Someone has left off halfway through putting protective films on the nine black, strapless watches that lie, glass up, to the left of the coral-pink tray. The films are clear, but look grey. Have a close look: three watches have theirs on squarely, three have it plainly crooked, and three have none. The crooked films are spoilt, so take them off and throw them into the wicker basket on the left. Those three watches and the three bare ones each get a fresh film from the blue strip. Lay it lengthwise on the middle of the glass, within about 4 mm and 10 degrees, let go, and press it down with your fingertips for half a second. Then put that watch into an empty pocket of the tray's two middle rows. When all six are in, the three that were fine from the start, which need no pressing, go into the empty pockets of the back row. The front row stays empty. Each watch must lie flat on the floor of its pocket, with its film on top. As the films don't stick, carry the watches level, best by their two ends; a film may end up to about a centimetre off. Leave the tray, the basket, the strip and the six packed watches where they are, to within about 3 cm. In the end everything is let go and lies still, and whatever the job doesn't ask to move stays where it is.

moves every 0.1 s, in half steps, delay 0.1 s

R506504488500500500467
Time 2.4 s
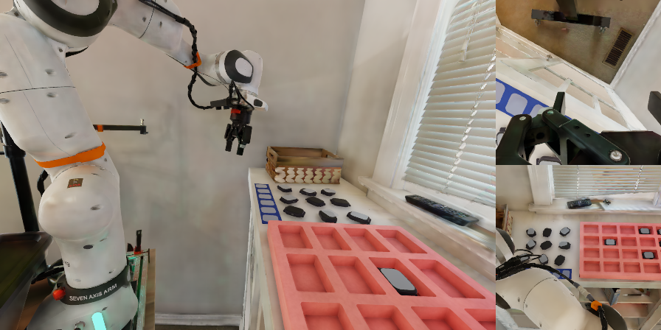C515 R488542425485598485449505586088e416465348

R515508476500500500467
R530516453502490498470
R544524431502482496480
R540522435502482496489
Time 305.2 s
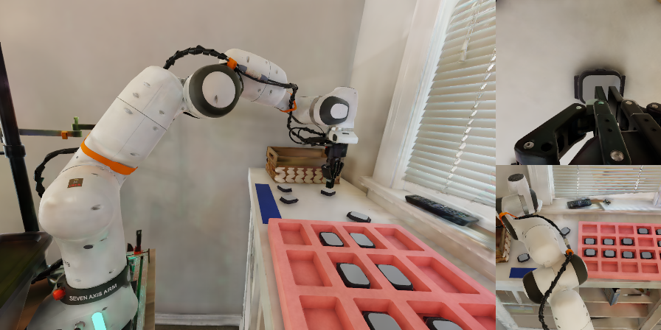C515 R583567426501600501576498565001e474494374

R498528498
R498528500
R500524500
R502522502
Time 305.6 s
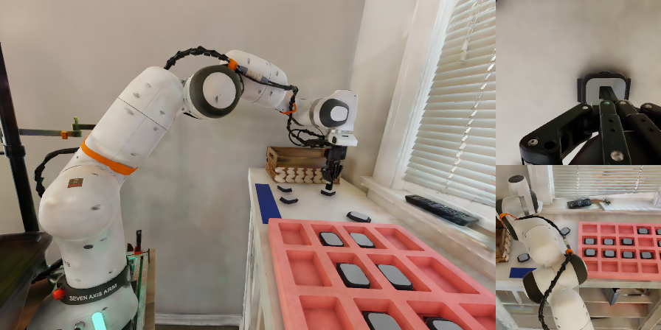C515 R582569426500600500576500565000e474494374

R502518502
R502516502
R502516502
R502516502
R502516502
R502516502
R502516502
R502516502
R502516502
R502516502
R502516502
R502516502
R502516502
R502516502
R502498502
R500480500
R500480500
R500480500
R500484500500498502540
R498484500498498502540
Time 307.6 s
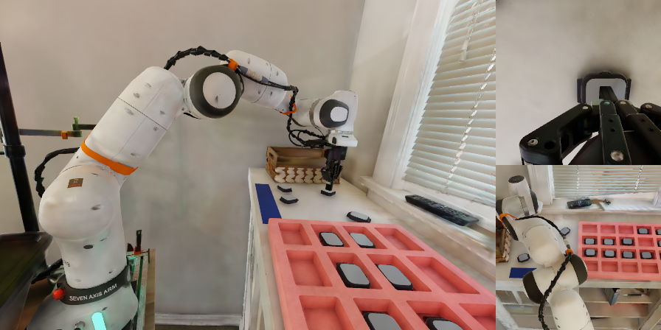C515 R582569426500600501576499565003e474495374

R498488500498498502540
R498490500498498502540
R498494500498498502540
R498498500498498502538
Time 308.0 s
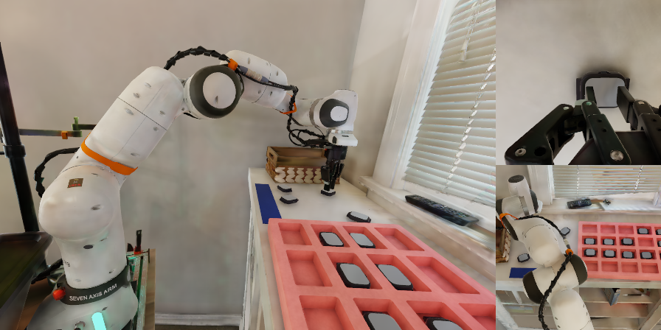C515 R583568426501600501576499565038e474495374

R498504500498498502530
R498508500498498502521
R498512500498498502512
R498514500
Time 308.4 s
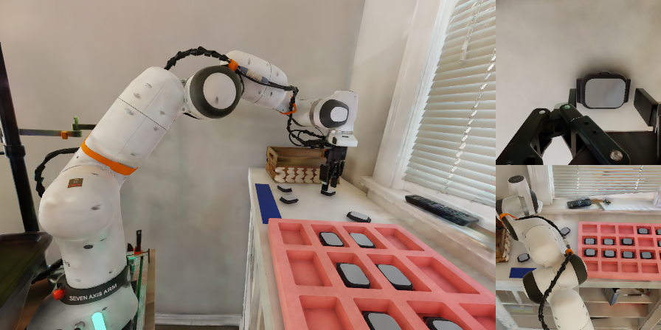C515 R582569426500600500576500565068e474495374

R498514500
R498512500
R500508500
R500506500
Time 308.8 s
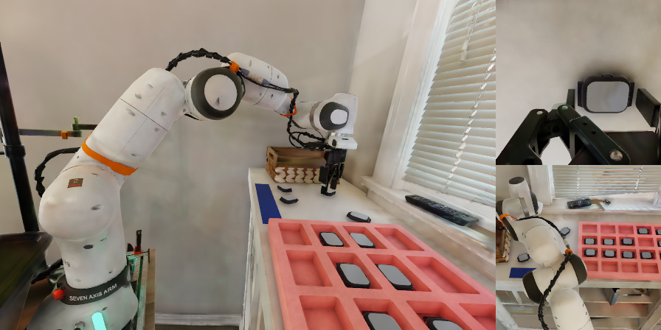C515 R582571426499600500576501565067e475495375

hold
hold
hold
hold
R500500502500502498488
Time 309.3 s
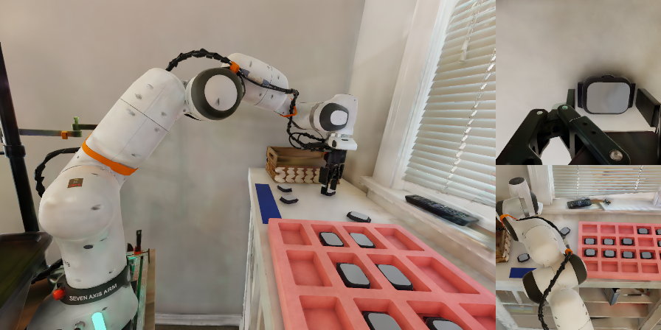C515 R582572426499600500575501566067e475495375

R498502502500504500488
R498504502500504500491
R496506500
R496506500
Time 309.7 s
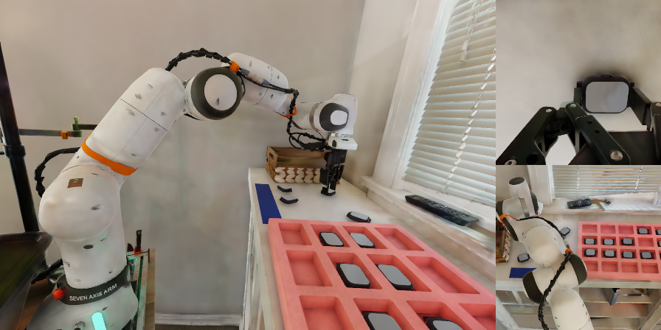C515 R583572426500600500575500566055e475495375

R496506502
R496506500500504500460
R496506500500504500460
R496508502500504500460
R496510502500502500460
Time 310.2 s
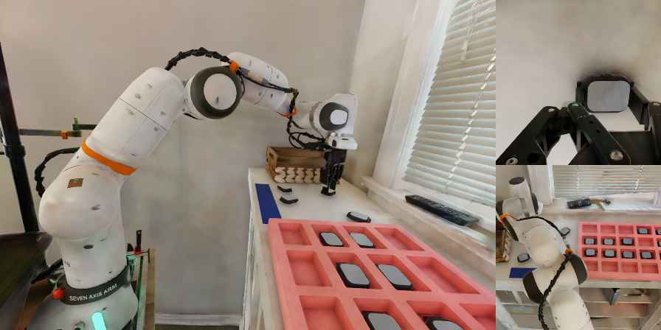C515 R583571426500600500576500565052e474495375

R496510502500502500460
R496510502500502502460
R496510502
R496510502
R496510502
R496510502
R496510502
R496510502
R496510502
R496510502
R496510502
R496510502
R496510502
R496510502
R496496502
R496482502
R496452500
R496422498
R493410470500498502490
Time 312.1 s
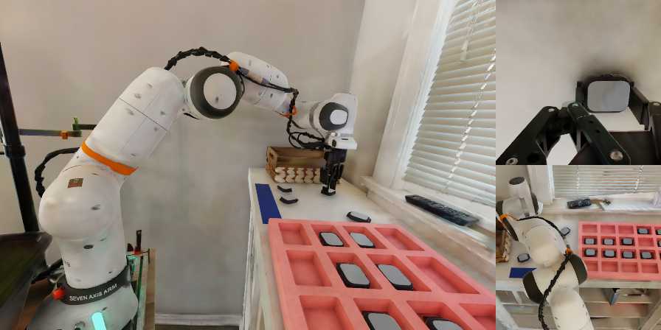C515 R583569426500600500576500565052e474494374

R492408444500496502490
R490422426498492502490
R489446408498488502490
R483466397498486504490
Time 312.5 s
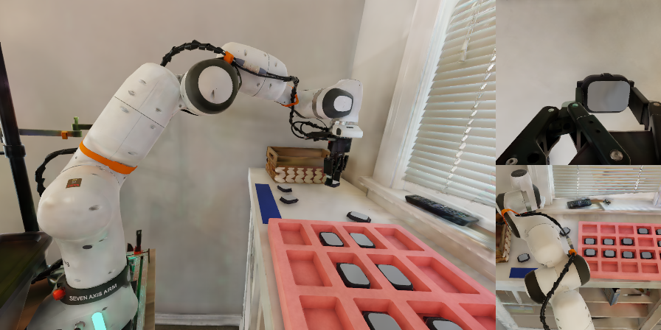C515 R583560421501600501575498566052e473492372

R477480391498484504490
R479484419498486502490
R480484421498486500490
R481482419498484498490
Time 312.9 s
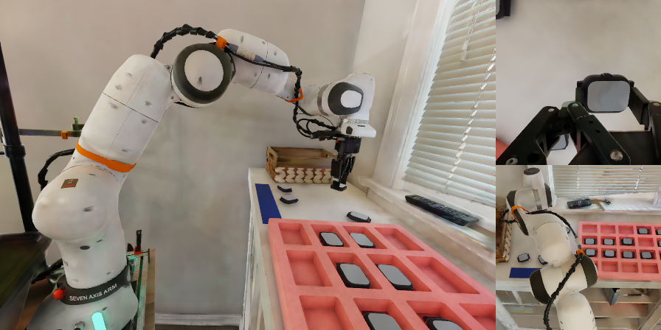C515 R582559406499600501572500570052e469486366

R481482405498482498490
R484480421498486498490
R485480417498486498490
R485480413498484498490
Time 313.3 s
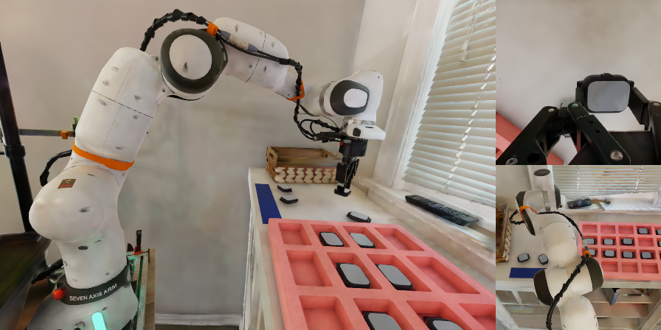C515 R581559395499600501568500573052e466483362

R485480403498482498490
R488480424498486498490
R489480420498486498490
R489480418498484496490
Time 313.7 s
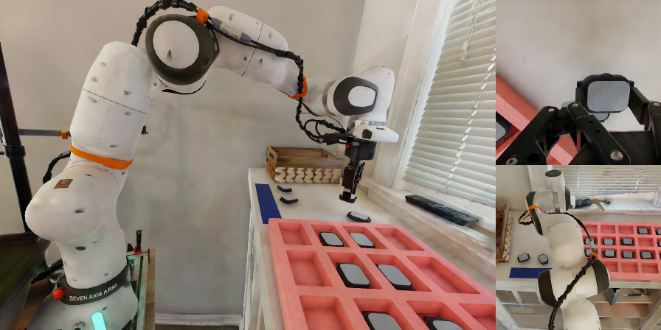C515 R580559384498600501564500577052e464480358

R487480406498482496490
R488480424498486496490
R489478420496486498490
R489478418496484498490
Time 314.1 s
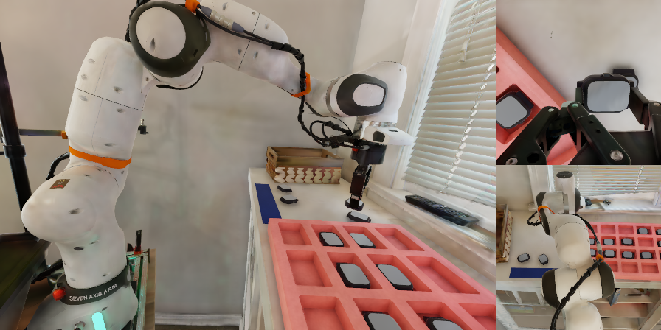C515 R578559373498600502560500580052e461478354

R489480406496482498490
R492480424496486496490
R493480420496486496490
R491478416496484496490
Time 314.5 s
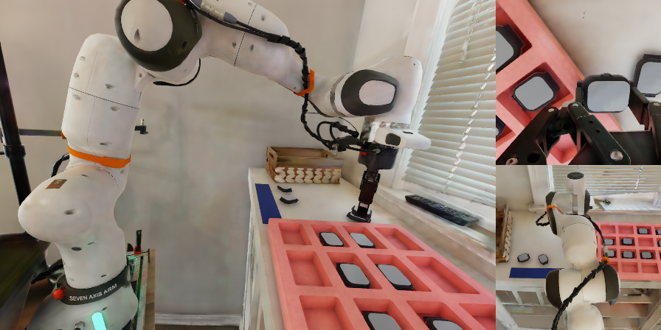C515 R578559363498600502556500583052e460476352

R491478406496482498490
R492478424496484498490
R493478420496484498490
R493478418496484496490
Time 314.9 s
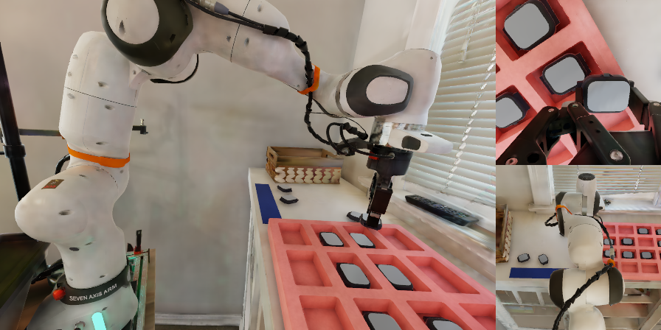C515 R576559350498600502551500586052e458475348

R491478406496482496490
R492478426496486496490
R492476422498484498490
R493476420498484498490
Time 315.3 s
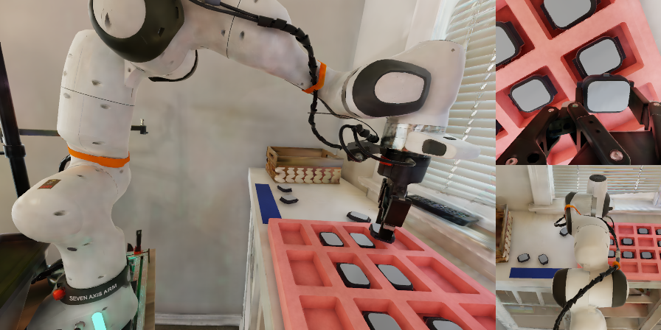C515 R575560339499600501546499589052e457475346

R493478408498482498490
R494478428498486498490
R494478426498486498490
R494478424498484498490
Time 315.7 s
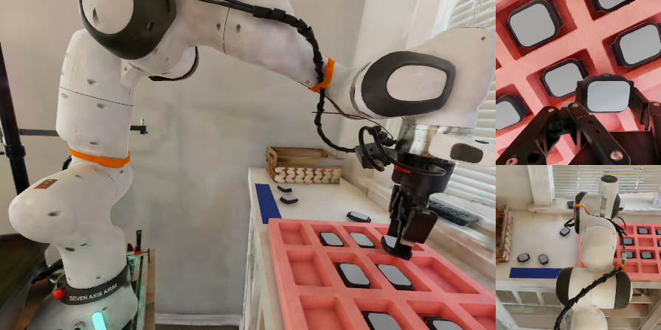C515 R574559327498600501541500591052e457474343

R495478412498482498490
R496478430498486498490
R498480426498486498490
R500480422500484498490
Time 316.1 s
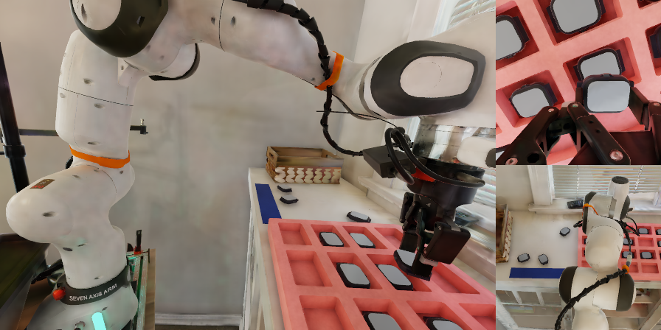C515 R573559317498600500536500593052e457474341

R501480410500482496490
R504480430500486496490
R506482426500486498490
R510482422500484498490
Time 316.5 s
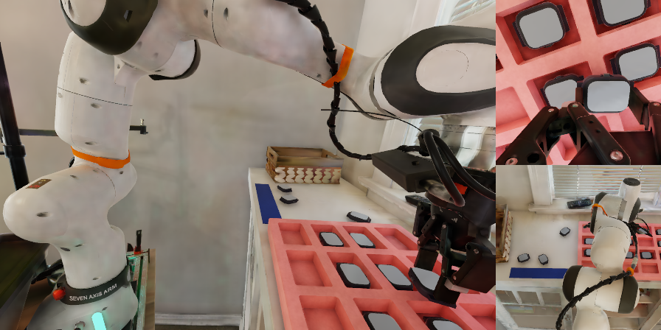C515 R571559305499600501530500595052e457475338

R511482410500482498490
R514482428498486498490
R514482424498486498490
R517480420498486498490
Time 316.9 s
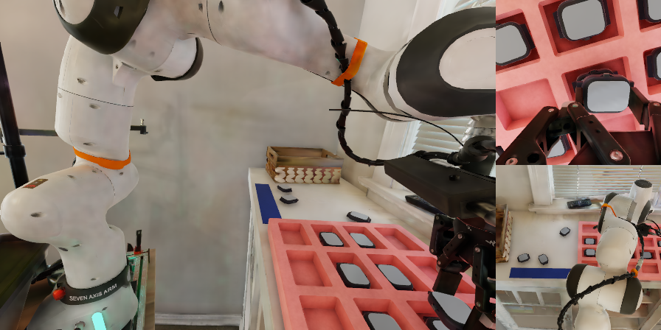C515 R569559294499600500525500597052e458475336

R517480408500484498490
R516480424500486498490
R514484428500486500490
R514484436500484500490
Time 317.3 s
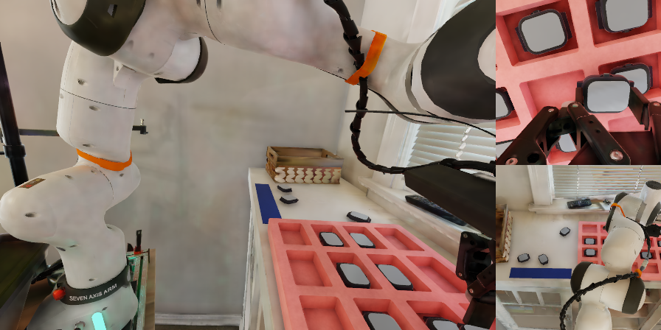C515 R569559283500600501520499598052e460477333

R514484442500484502490
R514484452500486502490
R513488460500486502490
R513490466500484502490
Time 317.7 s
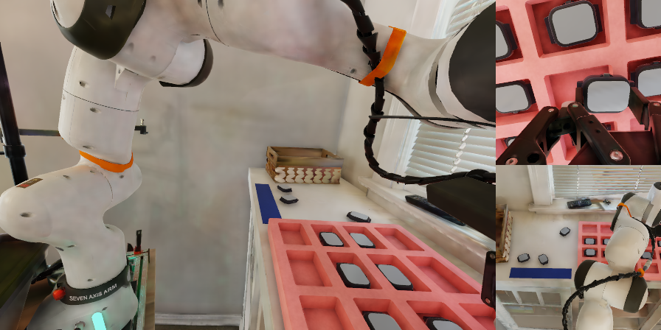C515 R569560276500600500515500599052e462478331

R511490470500484502490
R511490472500486502490
R511492476500484502490
R513494478500482500490
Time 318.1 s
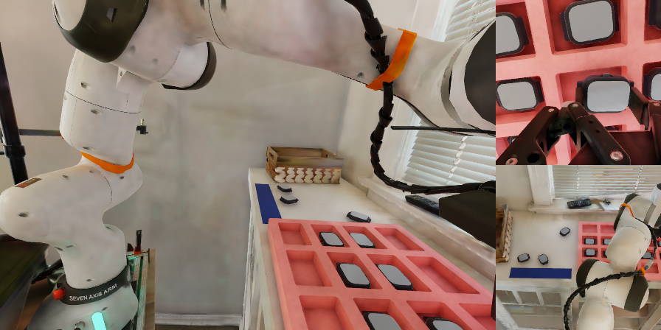C515 R569562273500600500509500600052e463479330

R513494482500482500490
R515492484500484500490
R516492487500486498490
R516488489500488498490
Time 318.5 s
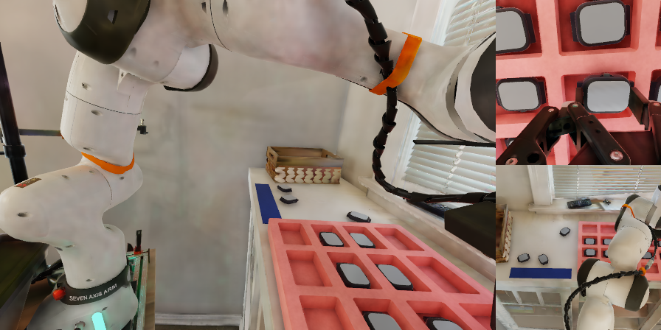C515 R568564272499600501503499600052e464480330

R518486489498492498490
R518482489498494498490
R518482489498494498490
R518482489498494498490
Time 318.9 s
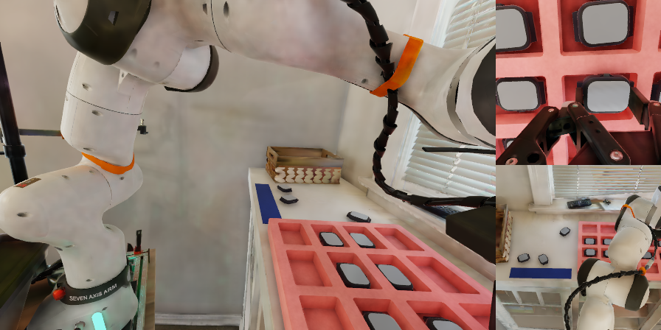C515 R568564272498600501502499600052e464480330

R518482489498494498490
R516484491
R510490494
R504496498
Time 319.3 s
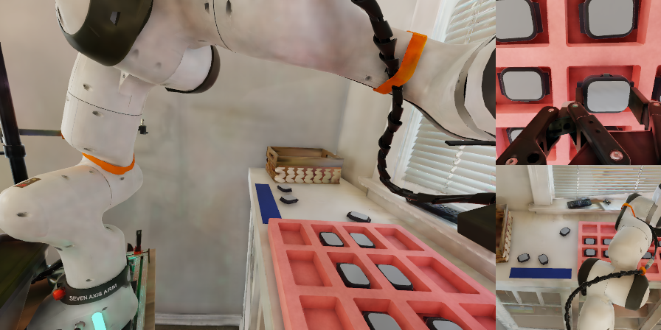C515 R570563271500600500500500600052e465481329

hold
R496500504
R494498504
R496498504
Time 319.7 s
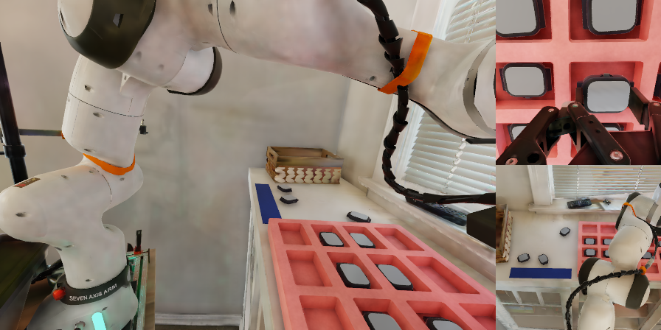C515 R571562270500600500499500600052e466481329

R496498502
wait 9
R500502502
R502506500
R502512500
R502518500
R502524500
R502528500
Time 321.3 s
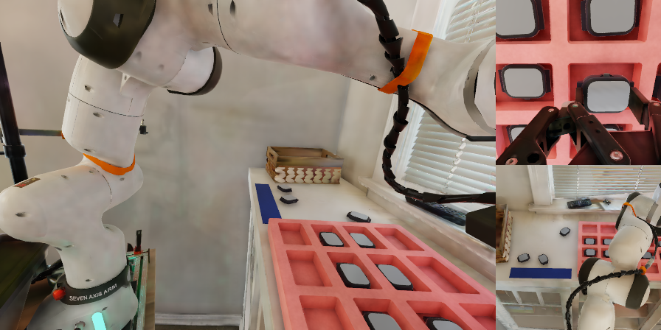C515 R570563271499600500499500600052e466481329

R502528500
R504528498
R508524496
R508522496
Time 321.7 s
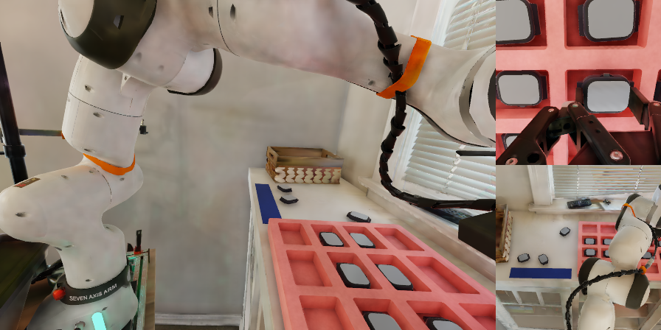C515 R569565271498600501499499600052e466481329

R510518496
R510516496
R510514496498500496514
R510512494
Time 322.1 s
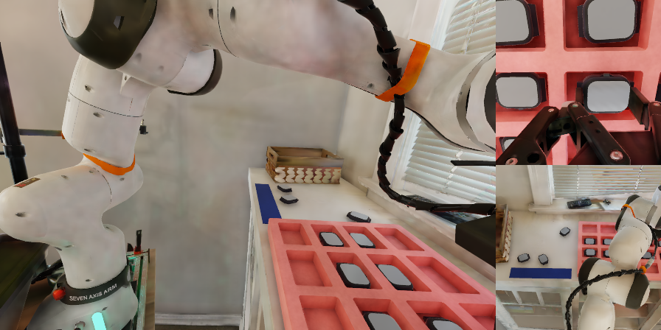C515 R569566271497600501499499600052e466481329

R510512494
R510512494498500496496
R508512496498500496490
R506510498500500498490
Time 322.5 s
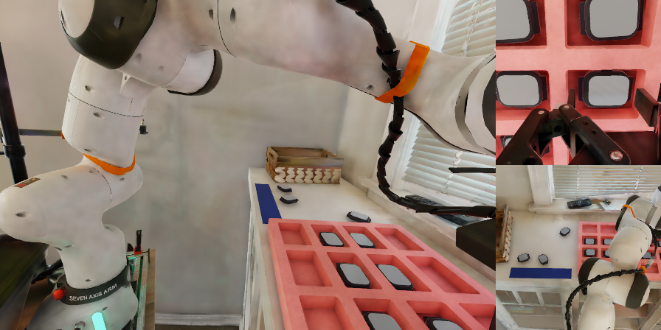C515 R570567271499600500499500600061e466481329

R504506500
hold
hold
hold
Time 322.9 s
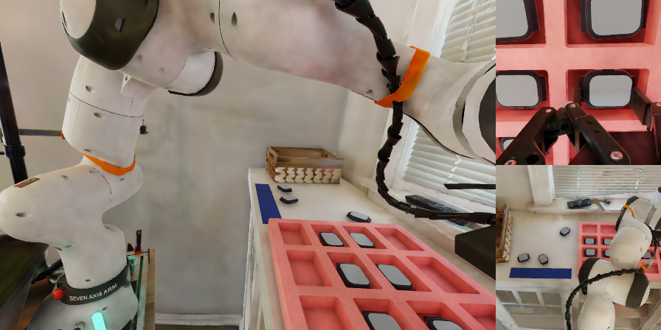C515 R570568271499600500499500600056e466482329

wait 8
R500490500
R500482500
R498470500
R496460502
R495450520500494502500
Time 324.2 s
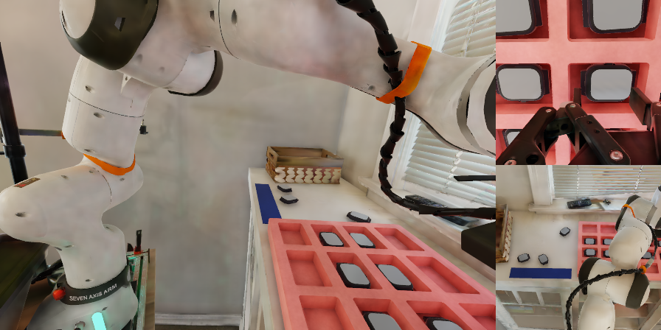C515 R572565270501600500499500600056e466481329

R495444538502490502500
R496454566502486504512
R497466588500484504512
R497480594498484506509
